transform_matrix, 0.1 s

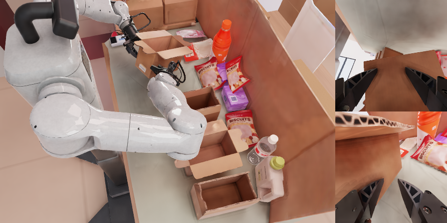R 357 196 158, 31 77 -56, 71 -58 -41, 37. L 289 327 161, 30 -87 -38, 88 41 -24, 82. Camera 159 -496 993, 15 49 -86, 96 -28 0
right matrix: 0.637 0.708 0.306 0.357 0.269 -0.575 0.772 0.196 0.723 -0.409 -0.557 0.158; gripper: 0.037
left matrix: -0.371 0.880 0.298 0.289 0.265 0.408 -0.874 0.327 -0.890 -0.245 -0.385 0.161; gripper: 0.082

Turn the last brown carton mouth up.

right matrix: 0.626 0.705 0.333 0.342 0.247 -0.585 0.773 0.203 0.739 -0.402 -0.540 0.149; gripper: 0.039
left matrix: -0.288 0.917 0.276 0.292 0.334 0.367 -0.868 0.327 -0.897 -0.158 -0.412 0.155
